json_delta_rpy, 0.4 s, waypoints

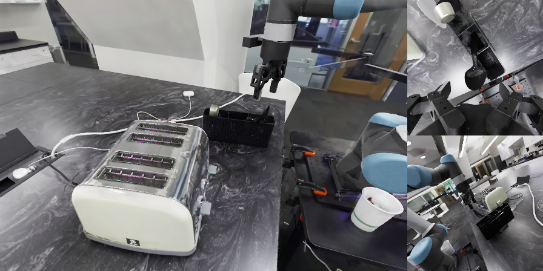R 377 25 222, -1 0 -100, -49 -87 0, 85. Camera 396 632 462, 23 -79 -57, -95 -30 3

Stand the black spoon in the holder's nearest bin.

{"arm": {"position": {"x": -0.5, "y": -1.0, "z": -70.0}, "rotation": {"roll": 0.1, "pitch": 0.0, "yaw": 0.0}}}
